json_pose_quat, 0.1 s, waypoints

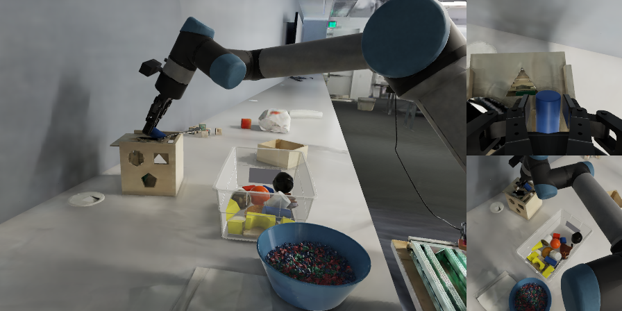R 872 -158 163, 48 0 -88, 20 -97 10, 37. Camera 441 615 350, 23 -93 -29, -97 -26 5
{"arm": {"position": [0.872, -0.158, 0.163], "rotation": [0.025, 0.963, 0.109, 0.245], "gripper": 0.037}}

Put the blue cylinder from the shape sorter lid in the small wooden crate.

{"arm": {"position": [0.875, -0.160, 0.162], "rotation": [0.028, 0.963, 0.108, 0.247], "gripper": 0.000}}
